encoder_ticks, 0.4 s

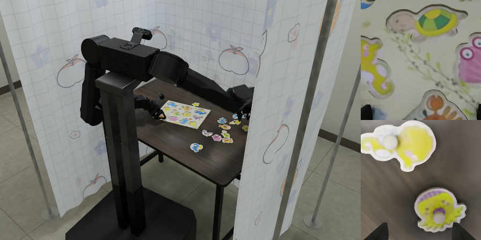R joints -46 36 47 -40 -38 49 61, 609 -387 61, 2 4 -100, 74 -67 -1, 49. L joints -8 -8 -17 92 3 -17 -37, 457 80 19, 59 -39 -71, -56 -83 -1, 81. Torso joints 28. Base. Camera -1027 -971 1217, 70 43 -56, 53 -85 0
1519,2459,2587,1593,1621,2606,2738,49,1960,1952,1858,3096,2083,1859,1626,81,28,0,0,2048

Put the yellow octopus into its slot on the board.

1495,2449,2621,1673,1671,2640,2667,50,1960,1952,1858,3096,2083,1859,1626,80,28,0,0,2048
